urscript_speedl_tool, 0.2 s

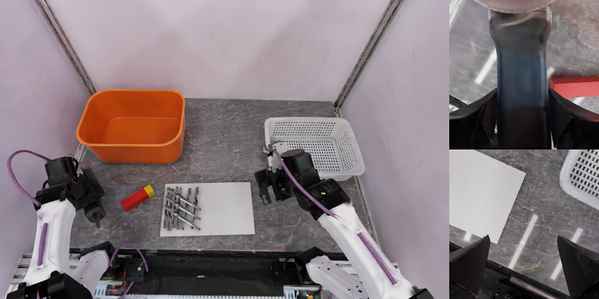R 158 721 333, -28 76 58, 90 1 43, 83. L -430 798 326, -27 85 46, 82 -5 57, 56. Camera 913, 1 84 55, 100 -1 0

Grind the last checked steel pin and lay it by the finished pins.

speedl(in_tool([0.000, 0.000, 0.000, 0.00, 0.00, 0.00]), a=5) # right
rq_move(4) # right
speedl(in_tool([-0.001, 0.003, 0.000, 0.01, 0.00, -0.02]), a=5) # left
rq_move(204) # left
